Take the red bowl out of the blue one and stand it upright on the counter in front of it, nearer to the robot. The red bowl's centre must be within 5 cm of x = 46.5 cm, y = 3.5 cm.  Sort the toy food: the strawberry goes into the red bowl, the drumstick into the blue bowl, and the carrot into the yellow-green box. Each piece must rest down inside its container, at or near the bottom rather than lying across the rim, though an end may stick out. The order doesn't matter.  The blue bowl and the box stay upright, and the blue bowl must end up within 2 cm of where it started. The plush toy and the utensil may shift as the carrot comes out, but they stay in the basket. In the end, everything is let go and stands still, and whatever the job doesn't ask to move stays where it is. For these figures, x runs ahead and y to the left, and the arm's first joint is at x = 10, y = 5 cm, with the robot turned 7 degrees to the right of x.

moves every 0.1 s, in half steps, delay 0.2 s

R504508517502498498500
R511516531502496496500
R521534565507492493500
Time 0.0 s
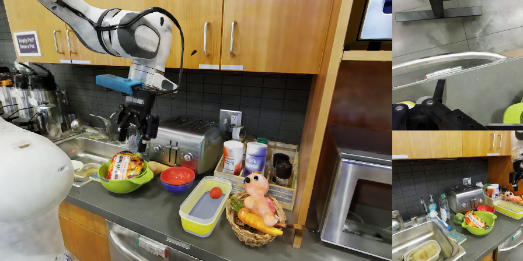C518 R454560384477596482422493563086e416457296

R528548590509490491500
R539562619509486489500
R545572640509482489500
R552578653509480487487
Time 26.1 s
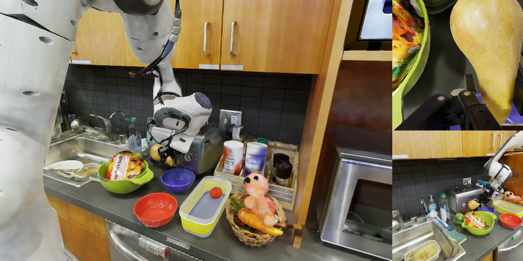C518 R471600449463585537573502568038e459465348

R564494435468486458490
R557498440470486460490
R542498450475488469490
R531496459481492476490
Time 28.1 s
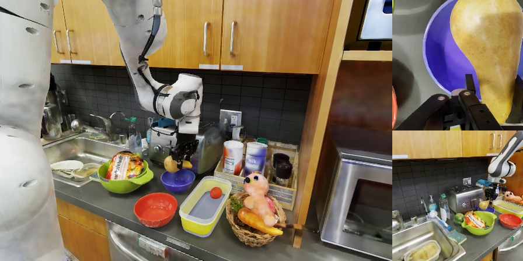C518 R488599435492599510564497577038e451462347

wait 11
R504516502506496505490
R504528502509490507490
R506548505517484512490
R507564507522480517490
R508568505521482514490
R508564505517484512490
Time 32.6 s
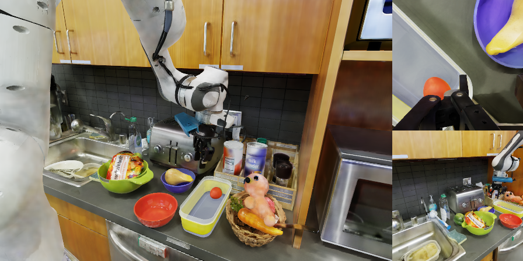C518 R506593427489599506452490587049e457462342

R557512462494428485500
R558510464496428485500
R554510468496436485500
R549508473497444488500
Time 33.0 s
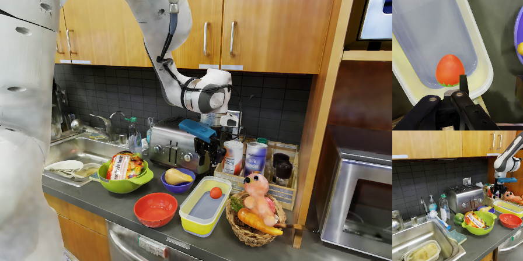C518 R511595423493600502426494567049e459463342

R541506478497458490500
R534506484499468490500
R528504487499478492500
R523502489499484492500
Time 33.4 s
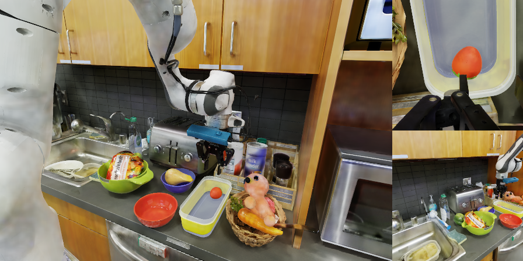C518 R516596420497600501412497548049e460463341

R519502488497488494500
R517500488497490494500
R515500488497494494500
R515500488497496494500
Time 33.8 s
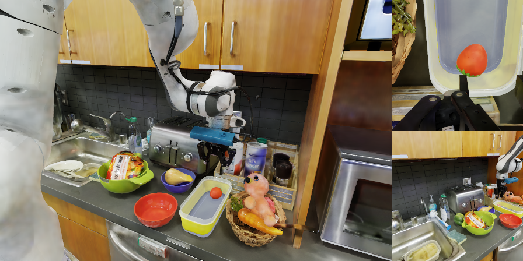C518 R517596420498600501409498542049e461463341

R515500490497498494500
R515500490499498494500
R513500491
R507500493
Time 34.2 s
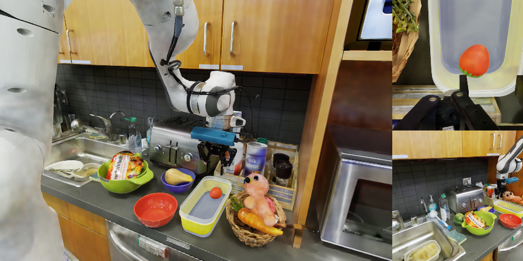C518 R519596420499600500408499540049e461463341

R503500494
R498500496
R496500498
R496500498
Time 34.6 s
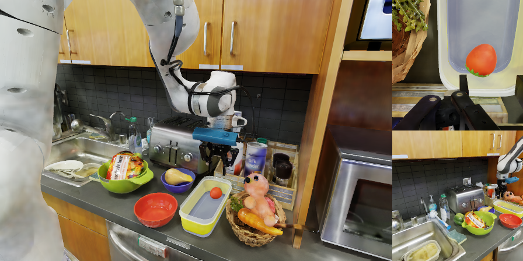C518 R520596419500600500408500540049e461463341

hold
hold
hold
hold
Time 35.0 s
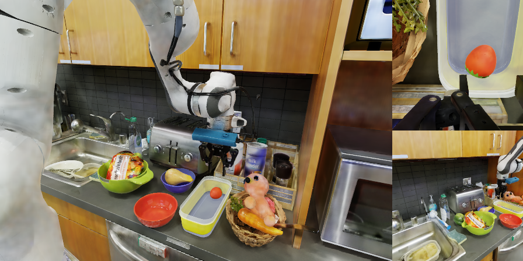C518 R519597419500600500408500540049e461463341

hold
hold
hold
hold
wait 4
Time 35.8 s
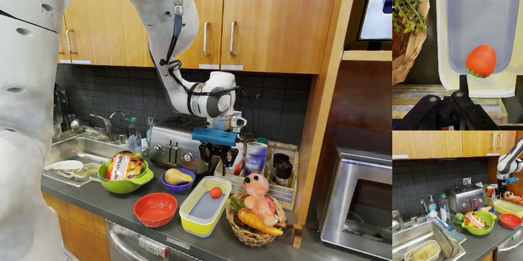C518 R519596419501600500409501541049e461463341

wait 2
R500520502
R500540502
R500566504500498502500
R501586506
R503596508
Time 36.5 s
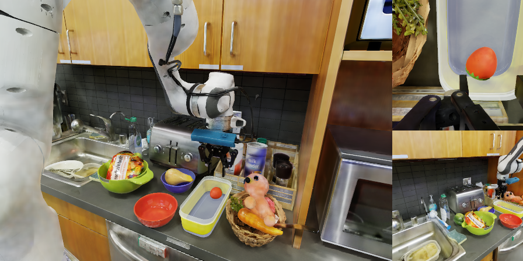C518 R519599418501600500408501540049e462464342

R505596511
R505584511
R507570511
R509554513
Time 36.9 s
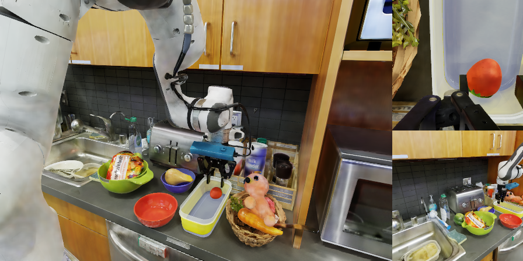C518 R518610417500600500408500540049e467468344

R511542513
R513530513
R513522513
R513516513
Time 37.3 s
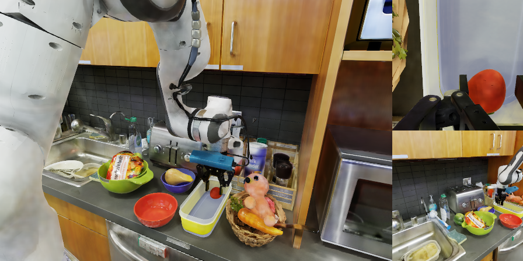C518 R518616417500600500408500540049e470471347

R513514513
R511514511
R507512507
R504508502498500500460
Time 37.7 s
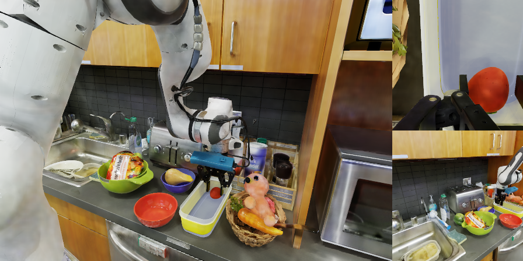C518 R519617419500600500408500540049e471472348

R502502500498500500460
R498498498500500500460
R496500496498500502462
R496500496498500502463
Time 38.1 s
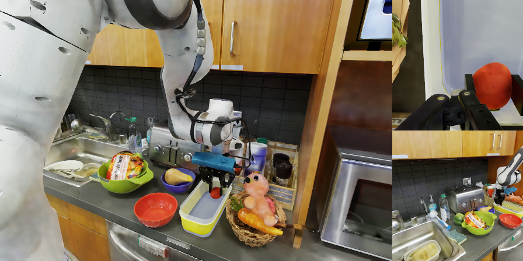C518 R520618420501600500408501540038e472473349

R496500496498500502463
R496478496
R496458496
R495434493
R493410493
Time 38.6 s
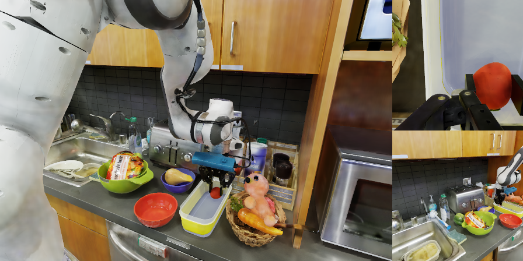C518 R520617419500600499408501540037e471472348

R483382486
R474362479
R440376459502488502490
R408400440502476502490
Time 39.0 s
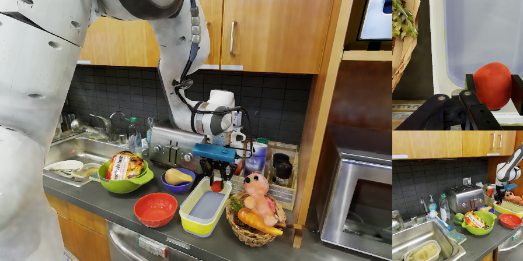C518 R520604420500600499409501541037e464467344

R368442417502464502490
R344474402500458500490
R335492395500456498490
R335498395502456496490
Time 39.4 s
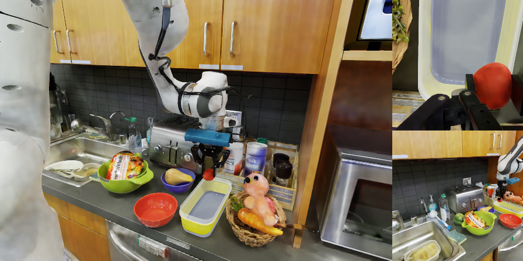C518 R503597413498600498403498526037e450459338

R348498401505458494490
R363494406505460492490
R394490422505466491490
R421488435505472491490
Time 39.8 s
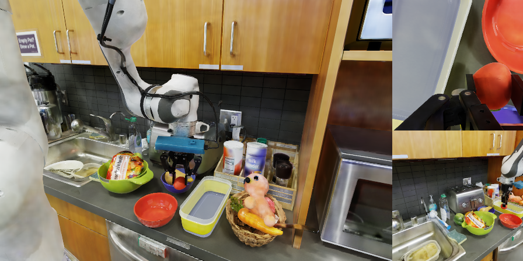C518 R479599401496600497400496506037e434455332

R447488450507480493490
R466490462507484493490
R481490474507490495490
R490492481507492495490
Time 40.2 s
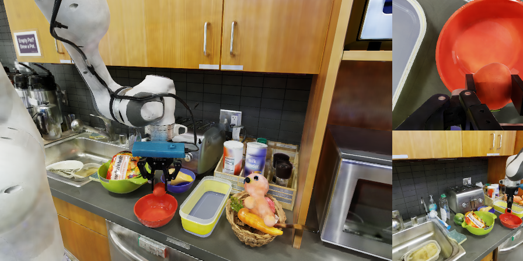C518 R470599395498600497400498496037e425454327

R495492487506494497490
R499492490506496497490
R503492492506498497490
R503492494506498497490
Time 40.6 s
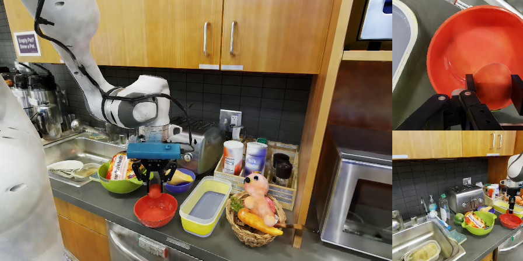C518 R468599394498600497400498494037e422454325

R503492494506498497490
R503492494506498497490
R503492494504498496490
R503494494
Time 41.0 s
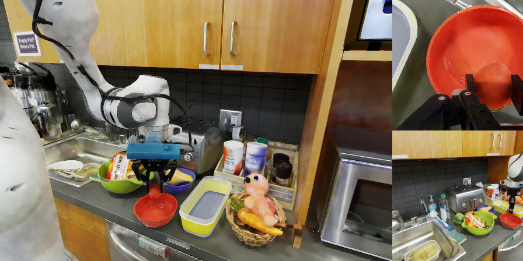C518 R469599394499600499400499494037e421454324

R500496498
hold
hold
hold
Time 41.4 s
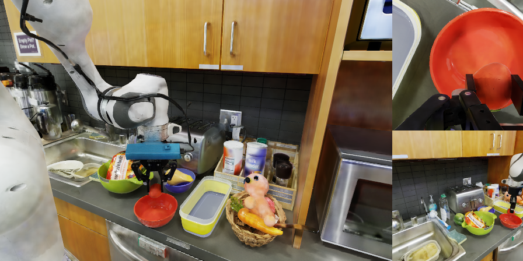C518 R469598393500600500400500493037e419454322

hold
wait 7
R500526500
R500548500
R500576496
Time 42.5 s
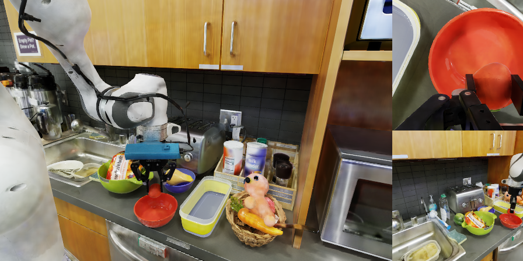C518 R469599393500600500400500493037e421454324

R499596492
R499592492
R498582496
R498560500
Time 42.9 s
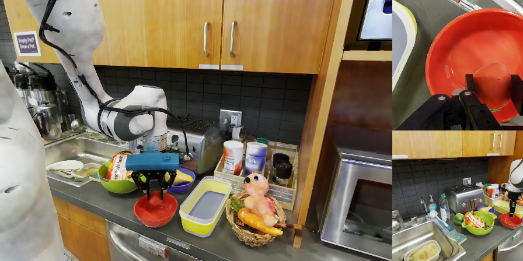C518 R469610392501600500400501492037e431455331

R500544504
R501524506
R506512505
R508504503
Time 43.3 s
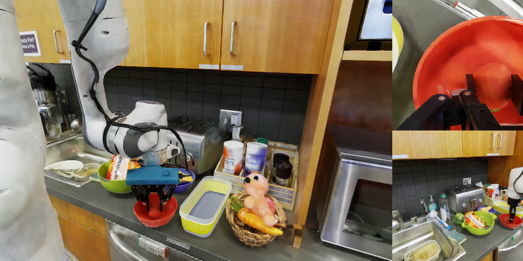C518 R468616392500600500400500493037e440456337

R510500501
R510500499500500498517
R508500497498500498517
R508478497498500498517
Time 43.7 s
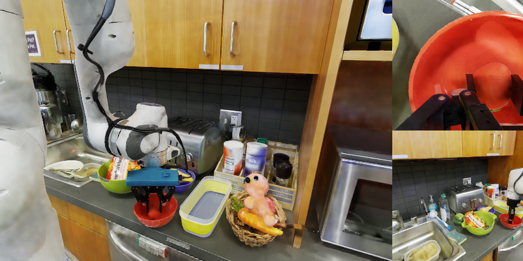C518 R468617393499600500400499493037e442457337

R504458498500500500510
R506438497498500500500
R507422493494496497500
R511396491490492497500
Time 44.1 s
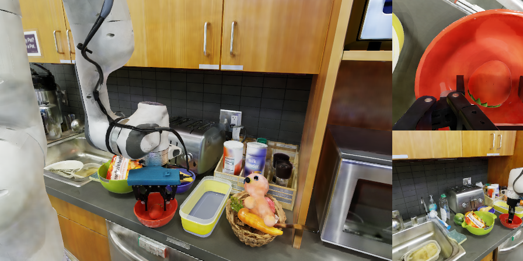C518 R470614393499600500400499495053e437456335

R513376489488488497500
R546366485485482492500
R574362482481476490500
R613396476478470483500
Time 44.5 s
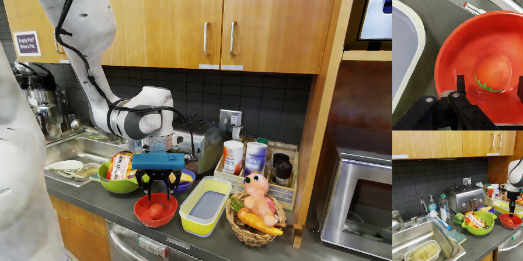C518 R475599393502600494400501490053e426454328

R644434472474464479500
R660470469470462479500
R664494472470460481500
R655506483472462485500
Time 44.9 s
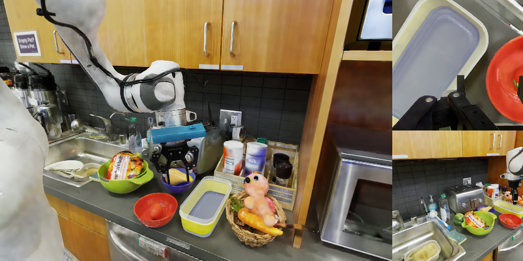C518 R494587389517597485404513476053e423454326

R646510492473466487500
R621510501479472490495
R598508505483480492495
R568506505487486494494
